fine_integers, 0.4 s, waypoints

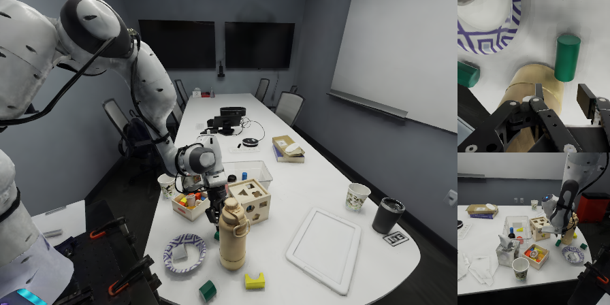R 483 -105 84, -16 -40 -90, 93 24 -27, 43. Camera 158 -478 657, 61 64 -46, 72 -69 0
48274,-10455,8378,17514,23808,-6516,4308

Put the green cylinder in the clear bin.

47913,-10109,4878,17534,23826,-6565,5463
